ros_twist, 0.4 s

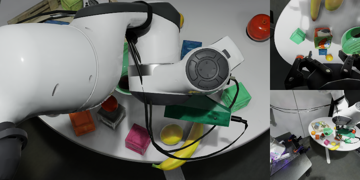R 668 -315 152, 46 14 -88, -30 96 0, 84. Camera 172 -415 1003, 40 22 -89, 48 -88 0

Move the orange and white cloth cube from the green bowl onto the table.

twist: {linear: {x: -0.009, y: -0.003, z: 0.036}, angular: {x: 0.00, y: 0.00, z: 0.00}}
gripper: {position: 0.084}
